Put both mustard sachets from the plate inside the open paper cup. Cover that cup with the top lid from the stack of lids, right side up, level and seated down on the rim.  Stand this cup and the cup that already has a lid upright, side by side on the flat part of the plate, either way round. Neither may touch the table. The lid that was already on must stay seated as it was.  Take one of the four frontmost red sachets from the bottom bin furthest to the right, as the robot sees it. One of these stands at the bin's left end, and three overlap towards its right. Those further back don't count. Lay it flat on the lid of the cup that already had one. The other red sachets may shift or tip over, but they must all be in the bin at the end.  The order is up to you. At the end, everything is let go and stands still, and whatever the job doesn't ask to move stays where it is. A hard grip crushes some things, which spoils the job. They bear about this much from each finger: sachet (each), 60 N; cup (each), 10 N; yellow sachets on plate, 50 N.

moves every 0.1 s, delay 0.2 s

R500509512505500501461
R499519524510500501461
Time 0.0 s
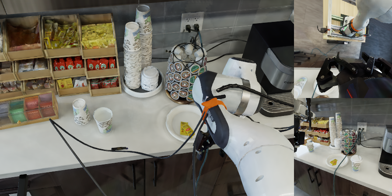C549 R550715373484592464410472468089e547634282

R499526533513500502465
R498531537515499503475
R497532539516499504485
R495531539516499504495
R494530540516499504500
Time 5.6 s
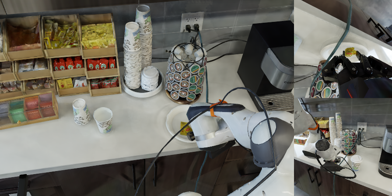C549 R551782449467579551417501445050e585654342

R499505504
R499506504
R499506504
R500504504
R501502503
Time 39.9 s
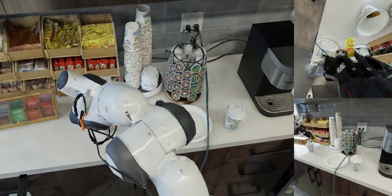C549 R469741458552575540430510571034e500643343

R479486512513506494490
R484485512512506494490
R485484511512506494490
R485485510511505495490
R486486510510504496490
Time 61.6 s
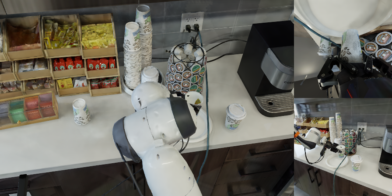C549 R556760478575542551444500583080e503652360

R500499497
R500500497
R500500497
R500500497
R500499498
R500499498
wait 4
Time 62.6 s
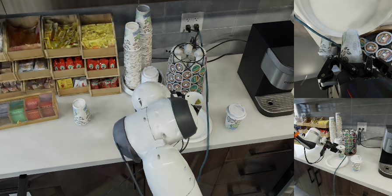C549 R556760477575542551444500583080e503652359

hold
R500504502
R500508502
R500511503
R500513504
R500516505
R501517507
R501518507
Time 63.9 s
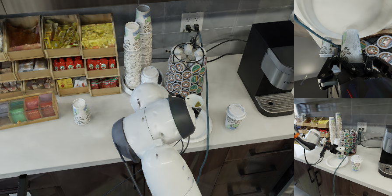C549 R556763476576542550444501583080e502653360

R500509510
R500508510
R501506508
R501504505
R500501502
hold
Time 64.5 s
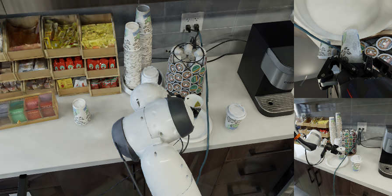C549 R556765478575542551444500583080e502655362

R499498499
R499498498
R500498498
R500498498
R500498498
R500498498
R500498498
R500498498
R500499498
R500499498
R500499498
R500499497
R500500497
R500500497
R500500497
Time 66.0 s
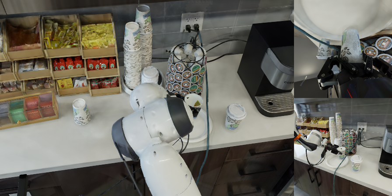C549 R556765479575542551444500583080e502656363

R500500498
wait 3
R499504500
R499508500
R500511500
R500511501
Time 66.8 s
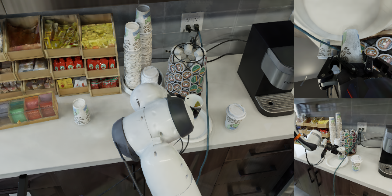C549 R556765478575542551444500583080e502655362

R501512503
R501514504
R502516505
R502516505
R502514506
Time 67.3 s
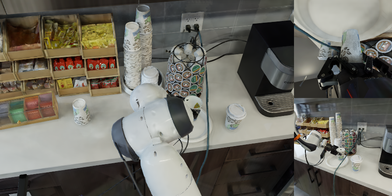C549 R556767477575543550444501583080e502656363

R502512506
R502509507
R502508508
R502508508
R502508508
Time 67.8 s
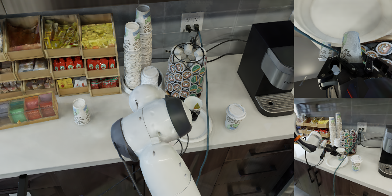C549 R556769476575543550444502583080e501657363

R502507508
R501506508
R501503506
R500501504
R500499502
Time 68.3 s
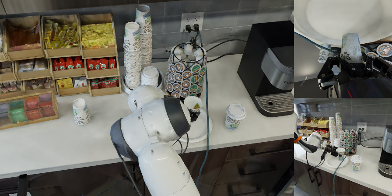C549 R556771478576542550445501583080e500659365

R499498500
R500498499
R500498498
R500499498
R500499498
R500499498
R500499498
R500499498
R500499498
R500499498
R500499498
R500499498
R500499498
R500499498
R500499498
R500500498
hold
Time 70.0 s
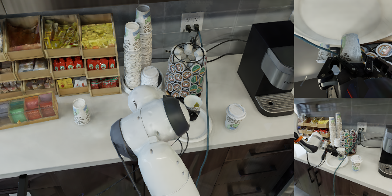C549 R556771479575542551444500583080e500660365

hold
hold
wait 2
R500500500500500500508
R500500500500500500508
R500500500500500500506
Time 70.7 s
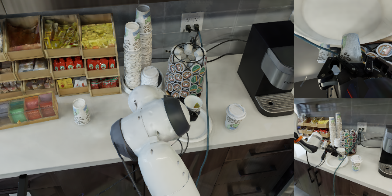C549 R556771478575542551444500583081e500659365

hold
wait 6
R488498491
R476497481
R475496480
R470484474499501501500
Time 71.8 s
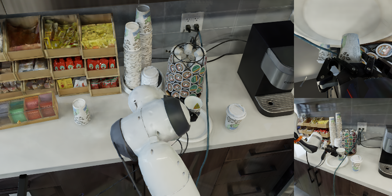C549 R555771478575543551444500583088e500658364

R468472470499502502500
R469453473496503506500
R470439476493504510500
R473441492489499512500
R475450506487493512500
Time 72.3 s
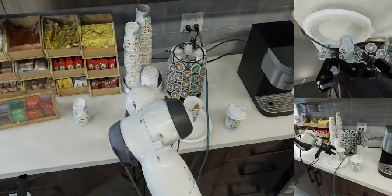C549 R542765472571547552442499581088e502651357

R479469519487489511500
R480487530488487510500
R483498535490487508500
R481504541491487507500
R478507545491487507500
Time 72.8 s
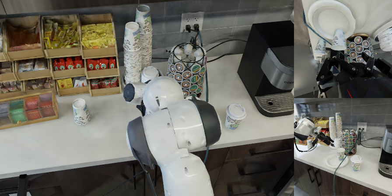C549 R532748476557563553432500574088e514640348

R476509549492487506500
R475511551492484505500
R474514551492481504500
R477516545493478502500
R481516539494476501500
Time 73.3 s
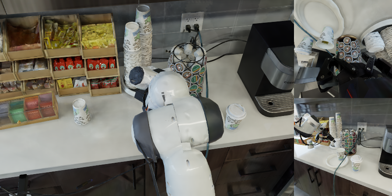C549 R523745489540573556419499559088e517642353

R484517533495475500500
R485517530496475500500
R485517528496475500500
R484517528496475500500
R483518528495475500500
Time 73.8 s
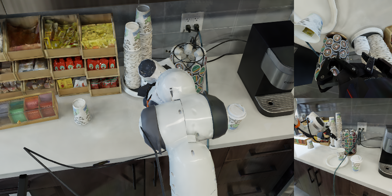C549 R516746499520577561405501530088e522646360

R483519529495475501500
R484520529496476501500
R486521527496479502500
R488523525496483502500
R491523520497489503500
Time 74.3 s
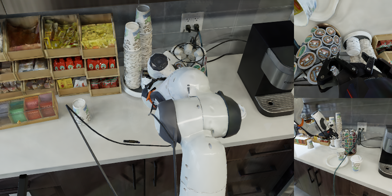C549 R510745505501579561400503497088e531649365

R492523517496492503500
R492523515496492503500
R491523514495492503500
R493524514495492502500
R494524513494492502500
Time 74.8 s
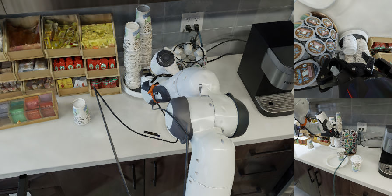C549 R506745510490579561402503480088e538653369

R495524511494494502500
R497524509494497503500
R498524507494500503500
R499524505494501503500
R499523504494501503500
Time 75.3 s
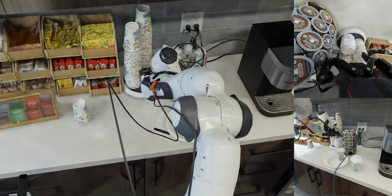C549 R504746512485579559404504471088e541655371

R499523504494501503500
R500520504496501503500
R500514504498501502500
R500508503
R500502502
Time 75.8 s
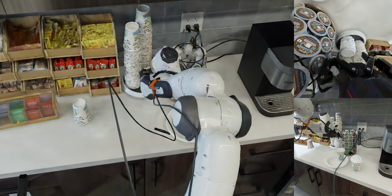C549 R504750513484581556404500471088e542658373

R500498501
R500497499
R500498498
R500499497
R501499497
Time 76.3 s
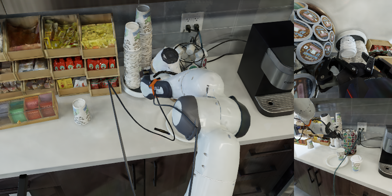C549 R504752514483581556404499472088e542660374

R502499497
R502499497
R502499497
R502498497
R501498497
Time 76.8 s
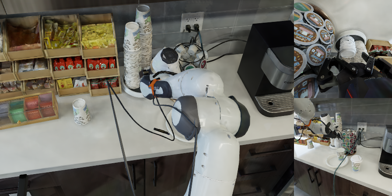C549 R503752514483581556404499472088e542660375

R501498497
R500499497
R500501497
R500501497
R500501498
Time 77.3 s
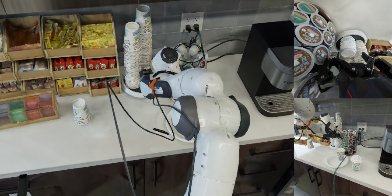C549 R504751514483581556404500472088e542659374

hold
hold
hold
hold
hold
